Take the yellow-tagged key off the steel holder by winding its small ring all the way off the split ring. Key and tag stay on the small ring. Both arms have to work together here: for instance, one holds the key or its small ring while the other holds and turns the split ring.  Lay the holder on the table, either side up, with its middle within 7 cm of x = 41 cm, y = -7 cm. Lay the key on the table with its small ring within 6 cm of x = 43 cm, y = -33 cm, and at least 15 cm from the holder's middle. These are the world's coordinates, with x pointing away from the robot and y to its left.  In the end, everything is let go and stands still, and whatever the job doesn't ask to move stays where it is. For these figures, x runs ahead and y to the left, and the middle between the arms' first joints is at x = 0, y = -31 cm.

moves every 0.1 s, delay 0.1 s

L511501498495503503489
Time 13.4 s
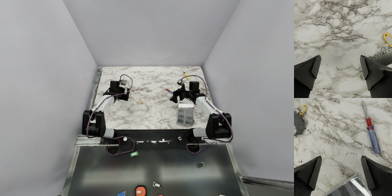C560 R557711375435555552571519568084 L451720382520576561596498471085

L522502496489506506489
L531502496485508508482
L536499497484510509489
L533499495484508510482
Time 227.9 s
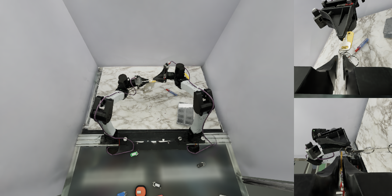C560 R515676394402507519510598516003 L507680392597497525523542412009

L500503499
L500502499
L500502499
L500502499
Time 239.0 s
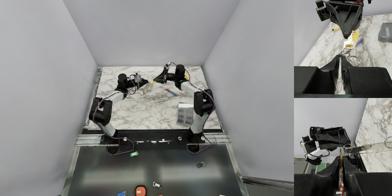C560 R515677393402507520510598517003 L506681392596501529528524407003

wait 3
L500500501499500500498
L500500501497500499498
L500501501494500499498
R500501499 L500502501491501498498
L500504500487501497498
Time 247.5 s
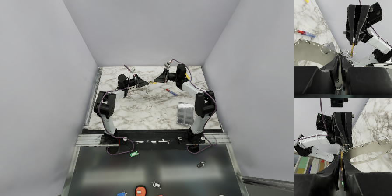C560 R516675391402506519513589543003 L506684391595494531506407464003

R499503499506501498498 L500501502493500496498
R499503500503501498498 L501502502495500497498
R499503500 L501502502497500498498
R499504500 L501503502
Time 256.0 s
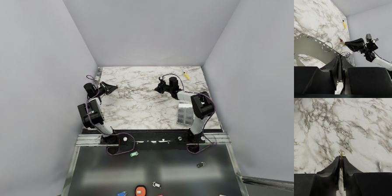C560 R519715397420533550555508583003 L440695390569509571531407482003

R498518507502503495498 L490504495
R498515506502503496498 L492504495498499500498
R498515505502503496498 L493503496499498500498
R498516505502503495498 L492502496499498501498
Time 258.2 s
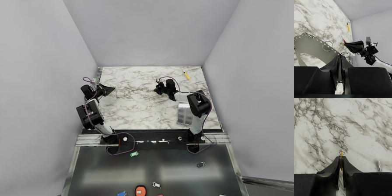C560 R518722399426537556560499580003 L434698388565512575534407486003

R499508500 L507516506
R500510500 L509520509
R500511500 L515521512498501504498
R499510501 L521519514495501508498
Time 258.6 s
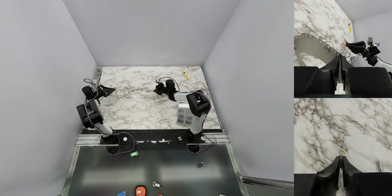C560 R518724399426538556560499580003 L435702389564513576535407486003

R499509501 L523513515494501512498
R499509501 L522508516493500514498
R499509501 L519504518493500517498
R499509501 L519505517492499518498
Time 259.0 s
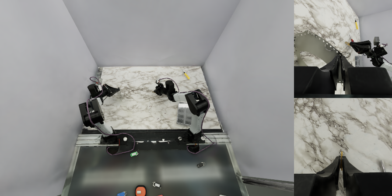C560 R518727399426538556560499580003 L442706392563523574543410491003

R499508501 L520509517490499519498
R499507500 L521512516489499519498
R500507499 L520514515488499520498
R500508498 L519516515488499520498
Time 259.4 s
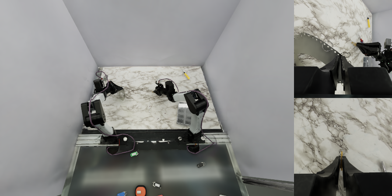C560 R518728400426536557560499580003 L449708396558540571558418498003

R500508498 L518518515488499521498
R501508498 L517523515487499520498
R501508497 L516528513486498520498
R501508497497500499498 L515530512486498520498
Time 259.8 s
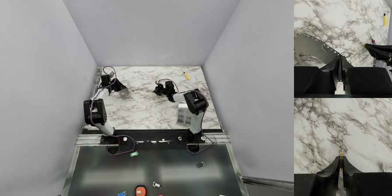C560 R517728400426535557560498580003 L456711400550556566572431505003

R501508497497500499498 L513530511487498521498
R501508497497500499498 L513529512488499521498
R501507497497500499498 L511529511488499521498
R501507497497500499498 L510529510488499520498
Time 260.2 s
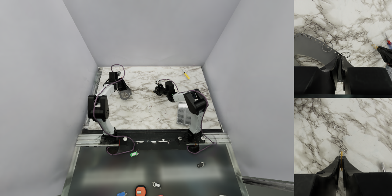C560 R517728400426535557560498580003 L461718402538572558583446512003

R501507497497500499498 L508529508489498520498
R501507497497500499498 L507529507489498519498
R501507497497500499498 L504521505492499514498
R501507497497500499498 L503520505493499513498
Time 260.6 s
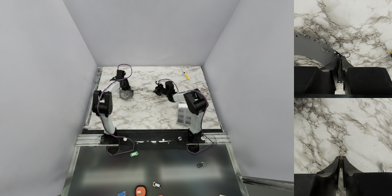C560 R517728400426535557560498580003 L464726404525583550591462517003

R501507497497500499498 L502518504494499512498
R501507497 L503515506495499511498
R501506497 L505516505495500510498
R501506497 L505515504495500509498
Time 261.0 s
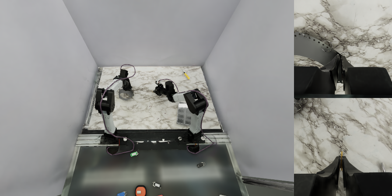C560 R517728400426535557560498580003 L464730405516587546594472519003

R501506497 L505515504495500509498
R501506497 L505513503496500507498
R501506497 L505513502496501507498
R501506497 L504513502496501507498
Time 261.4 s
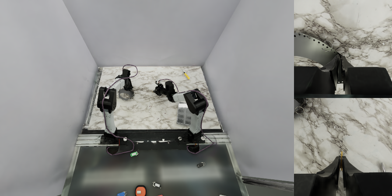C560 R517728400426535557560498580003 L464733405511590543596479520003

R501506497 L505513503496500507498
R501506497 L505512502496500506498
R501506497 L505509501497500504498
R501506497 L504508501498500502498
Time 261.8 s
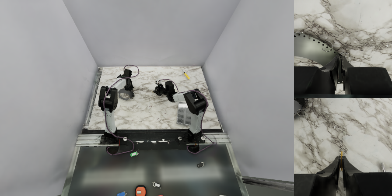C560 R517728400426535557560498580003 L464734406507591541597484520003

R501506497 L504507501
R501506497 L504507501
R501506497 L504507501
R501506497 L504505501
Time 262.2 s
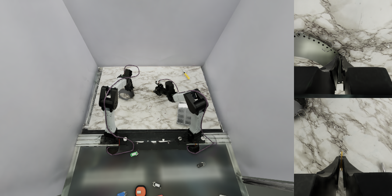C560 R517728400426535557560498580003 L464735406505591540597485521003

R501506497 L503503500
R501506497 L503501500
R501506497 L503500500
R501506497 L503500500
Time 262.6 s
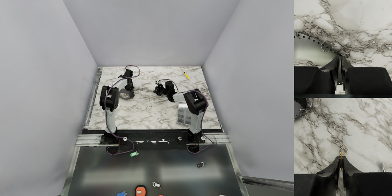C560 R517728400426535557560498580003 L464736406504592540597487521003

R501506497 L503500500
R501506497 L502500500
R501506497
R501506497
R501506497
R501506497
R501506497
R501506497
R501506497
R501506497
R501506497
R501506497
R501506497
R501506497
R501506497
R501506497
R501506497
R501506497
R501506497
R501506497
R501506497
R501506497
R501506497
R501506497
R501506497
R501506497
R501506497
R501506497
R501506497
R501506497
R501506497
R501506497
R501506497
R501506497
R501506497
R501506497
R501506497
R501506497
R501506497
R501506497
R501506497
R501506497
R501506497
R501506497
R501506497
R501506497
R501506497
R501506497
R501506497
R501506497
R501506497
R501506497
R501506497
R501506497
R501506497
R501506497
R501506497
R501506497
R501506497
R501506497
R501506497
R501506497
R501506497
R501503497 L500501500
R501500497
R501500497 L500502500
R501500497
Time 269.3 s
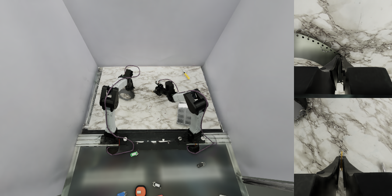C560 R517728400426535557560498580003 L465736406505592540597486521003

R501500497 L500502499
R501500497497500499515 L500502499499500501514
R501500497497500499515 L500502499499500501508
R501499498498500499512 L500502499499500500507
R499489503503500501500
R497482508506500503500
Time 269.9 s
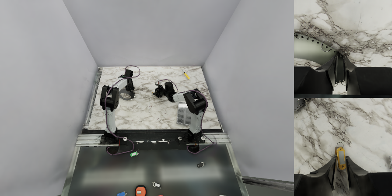C560 R519733397427543554560502580017 L465737406505592539597486521011

R496480509507500503500
R496481509507500503500
R497481508507500503519
R497481508507500503519
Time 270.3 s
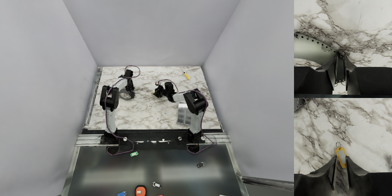C560 R519733397427543554560502580019 L465737406505592539597486521011

R497483507506500503514
R498486505504500502500
R499491504503500501500
R499496502
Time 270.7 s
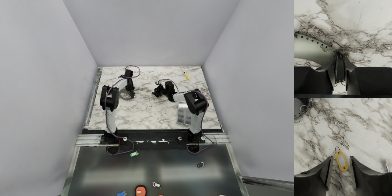C560 R518729399426539556560500580035 L465737406505592539597486520011

R500499502
R500500501500500500507
R500501501499500500507
R500501500499500500505
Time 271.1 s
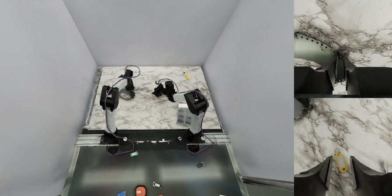C560 R518728399426537556560499580039 L465737406506592540597485520011

R501502500
R501503499
R501504498
R500503498
R500503498
R501503498
R501503498
R501503498
R500503498
R500503498
R500503498
R501503498
R501503499
R500503499
R500502498
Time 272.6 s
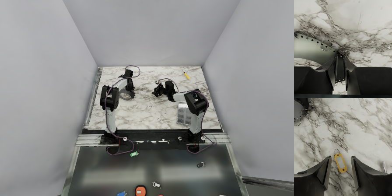C560 R518728400426537556560499580042 L465737406505592539597486520011

R500502499
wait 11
R500498499 L500496500
R501495499 L500491500
R502489498500500500505 L499484499
R503483497500501500505 L498478499
R505473496501500500509 L496469497500500501514
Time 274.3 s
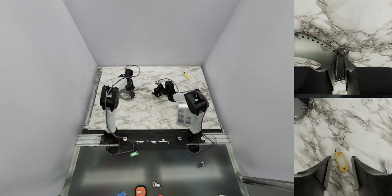C560 R518729399426539555560500580043 L465735406505592539597486520011

R506464495502500501506 L494462495500500500514
R511458492502500501511 L489454492501501500524
R514457490502500501508 L483447489501501500514
R520460486501501500512 L474444486502501500523
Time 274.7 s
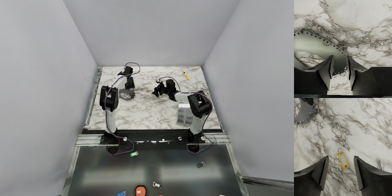C560 R519720397426538555559500580056 L465728406505592538597486521032

R525465484500501499508 L469445484502501500514
R528474480499501499507 L464454479501502500524
R529481479 L462462477500503500515
R525489481 L469471479499504500510
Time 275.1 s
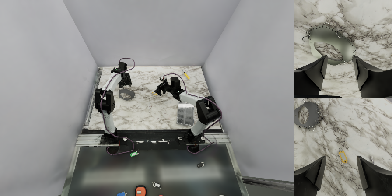C560 R524707393425535557560500580066 L455714403504592540596486523059

R523492481 L468477478499504500500
R523493481 L467481476499505499500
R523494482 L467483477500505499500
R521495484 L468486476500504499500
